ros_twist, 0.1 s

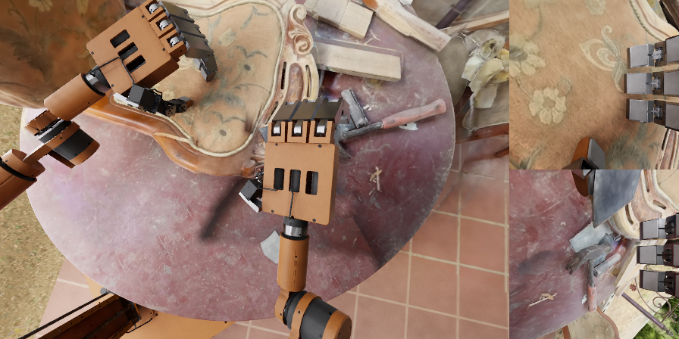R 593 133 91, 41 -3 -91, -91 -4 -40, 78, tips -132 -43 139, -182 -132 129, -158 -161 128, -133 -187 114. L 454 402 86, 9 -1 -100, 67 74 6, 60, tips -130 59 130, -154 125 129, -129 152 129, -104 177 117. Camera 433 63 565, 11 18 -98, 87 -50 1

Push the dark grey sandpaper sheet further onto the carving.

right_twist: {linear: {x: -0.003, y: 0.014, z: -0.023}, angular: {x: 0.00, y: 0.00, z: 0.00}}
right_gripper: {position: 0.078}
right_thumb: {thumb_x: 0.000, thumb_y: 0.000, thumb_z: 0.000}
right_index: {index_x: 0.000, index_y: 0.000, index_z: 0.000}
right_middle: {middle_x: 0.000, middle_y: 0.000, middle_z: 0.000}
right_ring: {ring_x: 0.000, ring_y: 0.000, ring_z: 0.000}
left_twist: {linear: {x: 0.000, y: 0.000, z: 0.000}, angular: {x: 0.00, y: 0.00, z: 0.00}}
left_gripper: {position: 0.060}
left_thumb: {thumb_x: 0.000, thumb_y: 0.000, thumb_z: 0.000}
left_index: {index_x: 0.000, index_y: 0.000, index_z: 0.000}
left_middle: {middle_x: 0.000, middle_y: 0.000, middle_z: 0.000}
left_ring: {ring_x: 0.000, ring_y: 0.000, ring_z: 0.000}
